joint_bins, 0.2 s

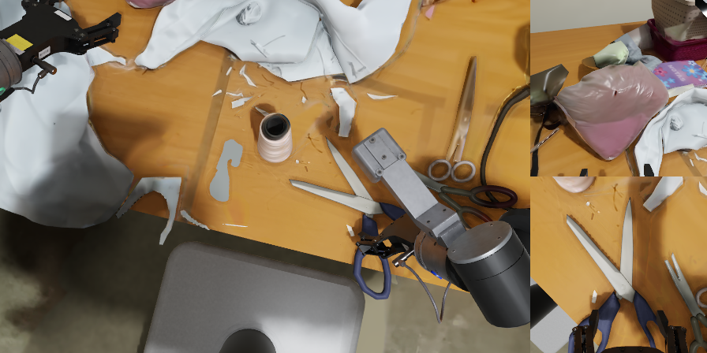R joints 87 59 -118 -126 103 44 -32, 301 -138 37, 18 19 -97, 73 -69 0, 69. L joints 8 19 -19 -117 1 53 -43, 465 305 129, 78 -26 -57, -31 -95 2, 70. Camera 214 9 764, 15 4 -99, 24 -97 -1

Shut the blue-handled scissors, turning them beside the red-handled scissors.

127 125 129 130 129 127 127 255 128 128 128 128 128 128 128 255
